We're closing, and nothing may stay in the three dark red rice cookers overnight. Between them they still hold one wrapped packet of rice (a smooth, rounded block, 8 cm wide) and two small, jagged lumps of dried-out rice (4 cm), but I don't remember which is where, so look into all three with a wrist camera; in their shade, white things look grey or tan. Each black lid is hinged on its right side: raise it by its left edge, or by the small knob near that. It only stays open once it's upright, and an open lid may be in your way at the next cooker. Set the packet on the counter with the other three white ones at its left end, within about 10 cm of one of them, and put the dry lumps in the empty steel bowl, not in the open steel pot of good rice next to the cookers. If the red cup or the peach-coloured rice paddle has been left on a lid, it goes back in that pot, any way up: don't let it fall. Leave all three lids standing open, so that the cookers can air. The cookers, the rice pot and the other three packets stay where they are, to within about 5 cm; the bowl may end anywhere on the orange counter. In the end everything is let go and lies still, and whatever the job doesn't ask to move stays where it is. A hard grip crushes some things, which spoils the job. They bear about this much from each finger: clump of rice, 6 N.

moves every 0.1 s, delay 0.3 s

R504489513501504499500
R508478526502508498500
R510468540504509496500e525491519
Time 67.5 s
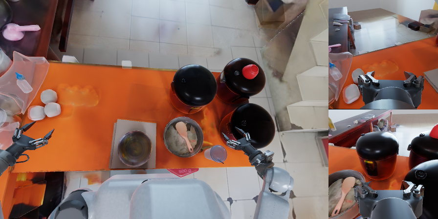C571 R618711291468558575593504536090e611676148 L392707291527555579594503465089e396678150

R513465547504510496500e533468523
R515472548502509496500
R518477549502508497500
R523479552504507498500e535481540
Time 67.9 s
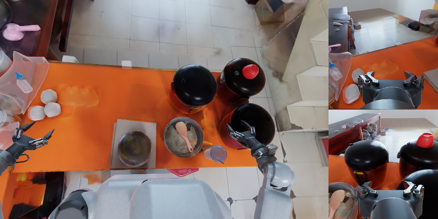C571 R623701303481555581597501522090e617675153 L392707291527555579594503465089e396678150

R526483552504505499500e532481542
R529490551503504500500
R532493552504503500500
R533497552504502501500
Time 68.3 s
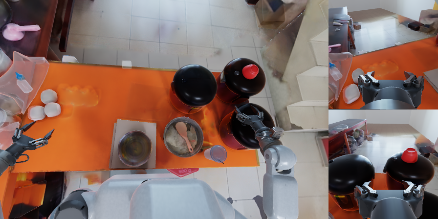C571 R633691322493551586600497509090e631666167 L392707291527555579594503465089e396678150

R536501550504501502500e519485544
R536504549504500502500e516485544
R538511546503500502500
R531509539503499502500
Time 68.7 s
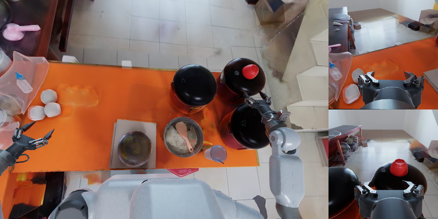C571 R646687343497545589600498505090e640663184 L392707291527555579594503465089e396678150

R524508530
R513505516
R503503507
R500502501
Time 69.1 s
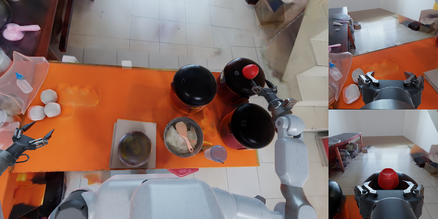C571 R658689358495540592600500505090e644660199 L392707291527555579594503465089e396678150

hold
hold
R497508511
R494514522
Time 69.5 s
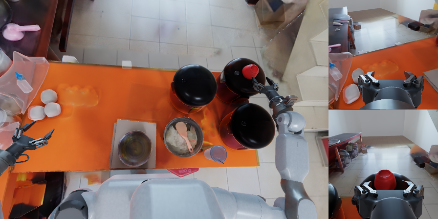C571 R662690363495540592600501505090e645660203 L392707291527555579594503465089e396678150

R492516528
R495514528
R498513527
R498513526
R498508515501500500495
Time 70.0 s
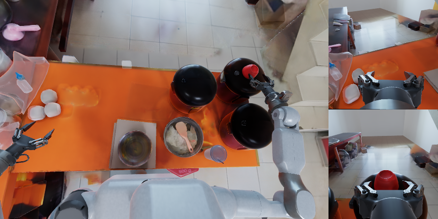C571 R660694371495540592600500505090e646660210 L392707291527555579594503465089e396678150

R498503506501500500495
R500502500500500500490
R500501500500500500490
R500501500500500500490
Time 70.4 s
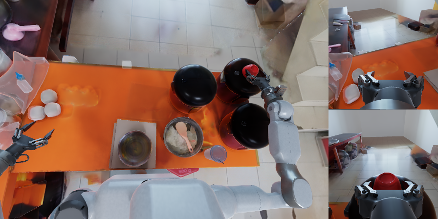C571 R659697378495539592600500506087e646660218 L392707291527555579594503465089e396678150

R500501500499500500490
R500501500499500500490
R500500500500500500495
R500500500500500500495
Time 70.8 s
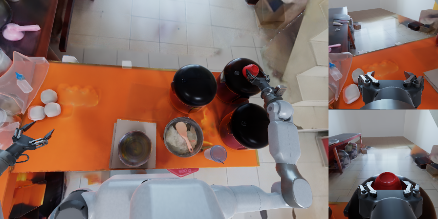C571 R660698378495539592600500505078e646660218 L392707291527555579594503465089e396678150

R500501500500500500495
R500500500500500500505
hold
hold
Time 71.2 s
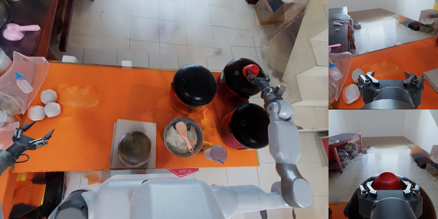C571 R660698378495539592600500505078e646660218 L392707291527555579594503465089e396678150

R498484498
R497467497
R484461483500494499500
R471465470500489497500
R465477458500488496500
R460483453499486496500
R459488450498486496500
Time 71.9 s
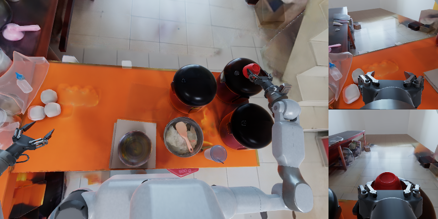C571 R656690375491542590600500510078e646660216 L392707291527555579594503465089e396678150

R460486451499486496500
R458489450498485496500
R459490451498485495500
R458493452498485495500
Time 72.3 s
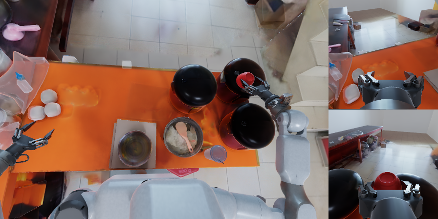C571 R637685355473546585594495533078e644660200 L392707291527555579594503465089e396678150

R457497453497485495500e490486472
R455502454496484494500e490482475
R455507453495483493500
R454510454495482494500
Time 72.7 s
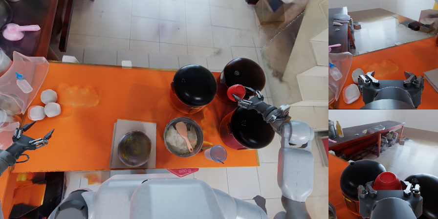C571 R618682334458552575584491554078e641660188 L392707291527555579594503465089e396678150

R454511456495482494500
R453515458495481493500
R452517459495480492500e498486497
R452521460494479492500e500485503
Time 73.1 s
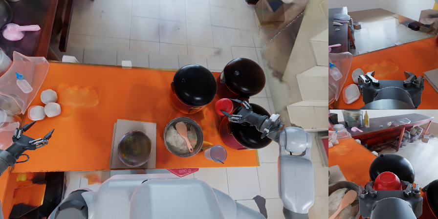C571 R602685317447559560569489572078e639655181 L392707291527555579594503465089e396678150

R452524460493479492500
R451525462493479493500
R450525462494478493500
R450527463494478493500
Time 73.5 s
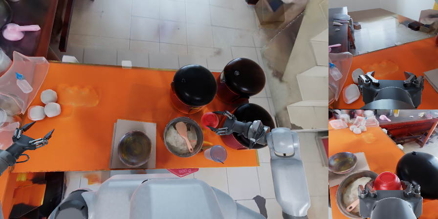C571 R581694298439571535541490591078e638651181 L392707291527555579594503465089e396678150

R450528463494479493500e511497534
R459531470495483495500e509496531
R468536476496487496500
R478537484497491497500
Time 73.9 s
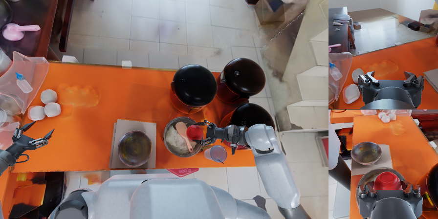C571 R562705282441580511512496599078e641650189 L392707291527555579594503465089e396678150

R483537488498494499500
R489538493499497500500
R493540494
R495536495
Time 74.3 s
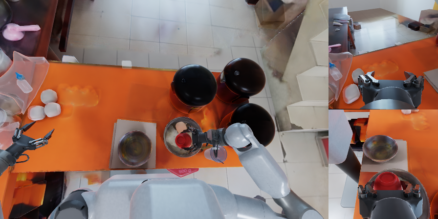C571 R551720275445584498497500600078e644650199 L392707291527555579594503465089e396678150

R495532495
R497517497499500501514
R498505497499500501512
R499501499499500500509
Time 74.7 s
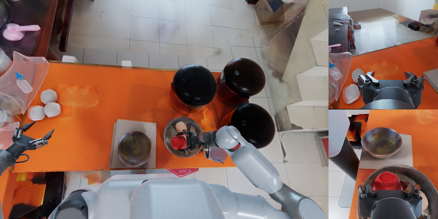C571 R549735273445584497495500600078e644650203 L392707291527555579594503465089e396678150

hold
hold
hold
hold
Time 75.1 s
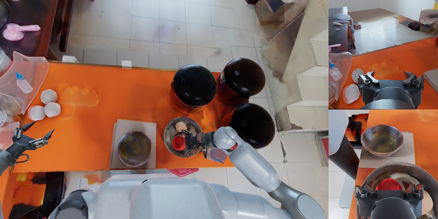C571 R549738273445584496495501600089e645651205 L392707291527555579594503465089e396678150

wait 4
R504481500
R508462500
R520450505504506503491
R529447506506511506491
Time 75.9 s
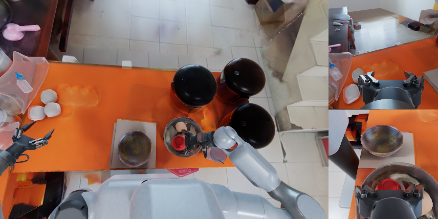C571 R549738273445584496495501600089e645651205 L392707291527555579594503465089e396678150

R540464505507520509476
R542480506509525512480
R543493500506527513470
R541497500506527514479
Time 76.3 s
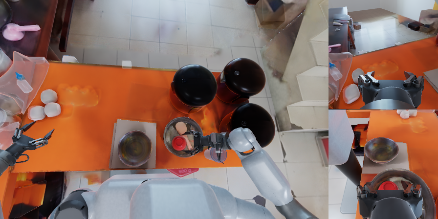C571 R553719272439580500500500600082e641645191 L392707291527555579594503465089e396678150

R540499499507527514472
R539499498507527514481
R539499498506527513476
R540499498506527512484
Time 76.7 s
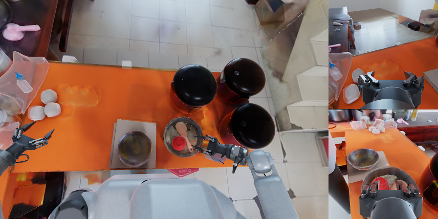C571 R569713274429562534538492592045e623637161 L392707291527555579594503465089e396678150

R540500496506528511483
R541501495505529510489e454514468
R541501494505529509491e452514471
R540500494505529507500
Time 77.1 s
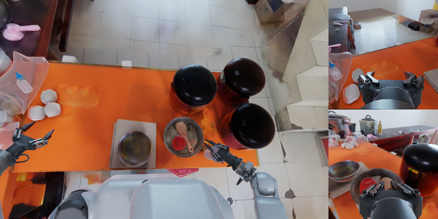C571 R585712275438545565570494571017e607638146 L392707291527555579594503465089e396678150

R538502492504529506494
R537502492503529505500
R537502491502530505500
R536503491502529504500e469491494
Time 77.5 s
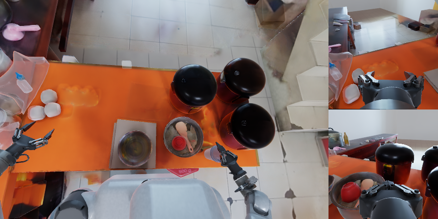C571 R600713273461535585591499542003e592642136 L392707291527555579594503465089e396678150

R536507493502528504500e485492498
R534513494501526505500
R530518500502520504500
R528522506502515502500e526520502
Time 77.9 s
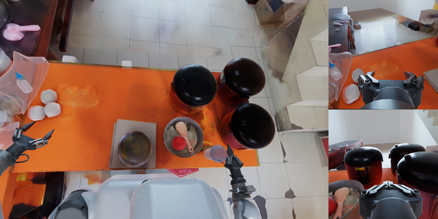C571 R619714271504530595600504495000e577643131 L392707291527555579594503465089e396678150

R521525512501508501500e540518507
R511529515
R505517511
R501506505
